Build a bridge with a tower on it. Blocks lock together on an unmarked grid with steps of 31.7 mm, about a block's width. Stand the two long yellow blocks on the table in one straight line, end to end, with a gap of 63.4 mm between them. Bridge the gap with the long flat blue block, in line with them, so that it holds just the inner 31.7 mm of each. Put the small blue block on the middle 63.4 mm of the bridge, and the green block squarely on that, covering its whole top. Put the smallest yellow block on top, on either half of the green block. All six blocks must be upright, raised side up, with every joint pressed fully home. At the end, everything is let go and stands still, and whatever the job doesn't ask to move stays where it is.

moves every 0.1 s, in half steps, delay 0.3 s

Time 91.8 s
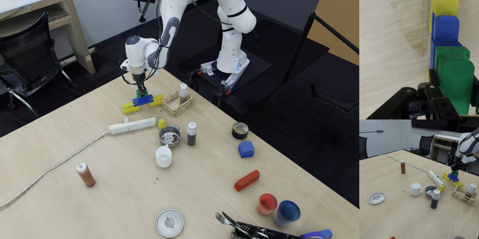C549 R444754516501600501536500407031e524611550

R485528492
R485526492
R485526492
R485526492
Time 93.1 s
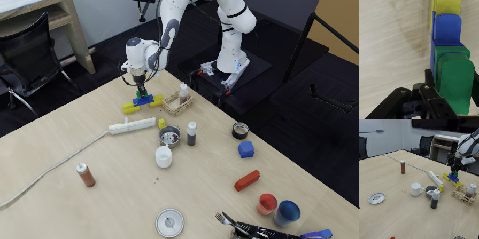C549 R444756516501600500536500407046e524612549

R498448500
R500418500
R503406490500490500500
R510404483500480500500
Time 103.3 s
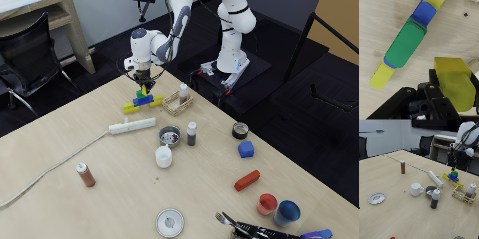C549 R451737506498600502577503437031e534602554

R458538499497542496490
R473554487497524494490
R484552480497512494490
R487546476497506496490
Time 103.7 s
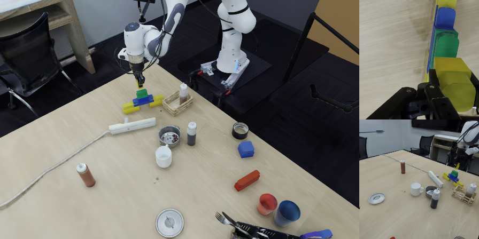C549 R442736516498600502543503410031e532602555

R483532476496504498490
R481522473
R481516473
R479514473
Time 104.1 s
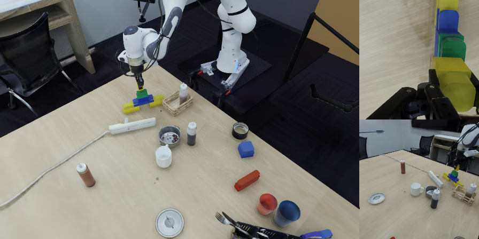C549 R443741518500600503537502407031e530605554

R481514473
R481514473
R483514478
R488512482
R493508491
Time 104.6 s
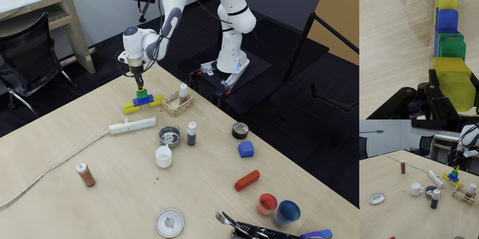C549 R442742517500600502536502407031e529605553

R496502498
R499496504
R503492506
R505492507
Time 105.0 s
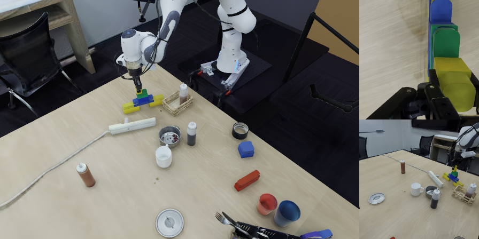C549 R440744514501600501535500406031e527608551

R508494503
R508494501
R506494501
R506494501
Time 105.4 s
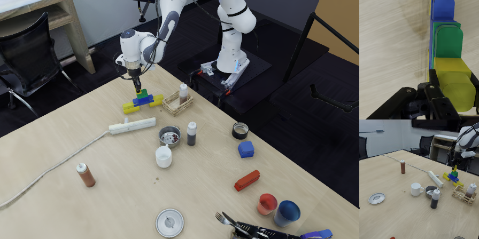C549 R439744514501600501536501407031e527608551

R504494502
R504494502
R504494502
R504496502
R504498502
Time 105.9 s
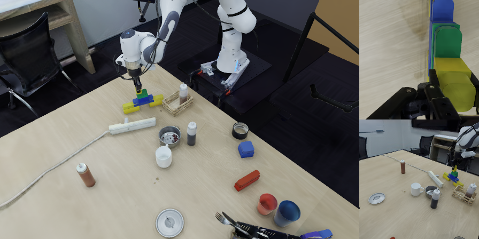C549 R440744514501600501536500407031e527608551

R506500503
R506502503
R504502502
hold
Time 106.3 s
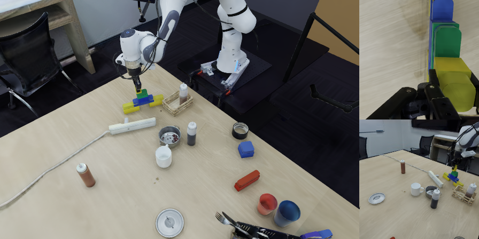C549 R440743514501600501536500407031e527608551

hold
R498504500
R496510499
R494514497
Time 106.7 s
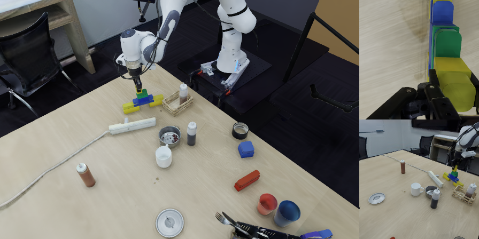C549 R441744514501600501536500407031e527608551

R490520497
R488520497
R488526497
R488532497
R487532494
R487536494
R487540494
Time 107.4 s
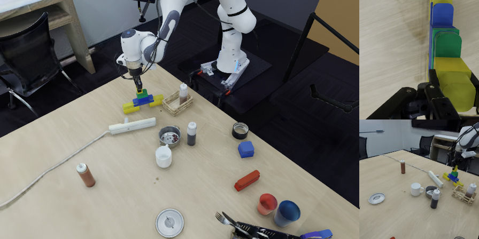C549 R441744515502600501536500407031e527608551

R487538494
R489540495
R489540495
R489540495
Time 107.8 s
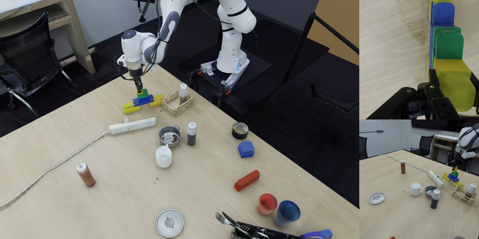C549 R441746515501600501536500407031e527608551

R491540495
R489536493
R489530493
R489526493
